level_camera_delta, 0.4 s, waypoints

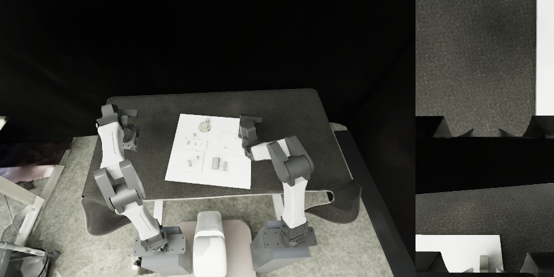R 166 955 676, 10 36 93, 99 1 -11, 32. L -343 858 507, 4 93 37, 100 0 -9, 33. Camera 996, -2 84 55, 100 3 0

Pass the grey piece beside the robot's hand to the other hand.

R499520508498500499502 L500500500500500500500
